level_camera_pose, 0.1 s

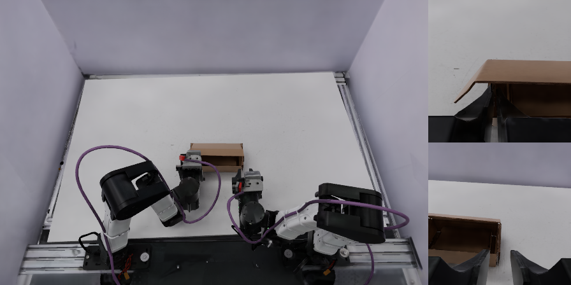R 85 831 399, -1 0 100, 100 -5 1, 26. L -87 894 485, 0 5 100, 100 -1 0, 2. Camera 969, -1 85 52, 100 1 0
R521708350499500600600495501026 L478724371500505600600499500002

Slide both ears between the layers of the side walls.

R521708350499500600600495501027 L478724371499505600600499501000
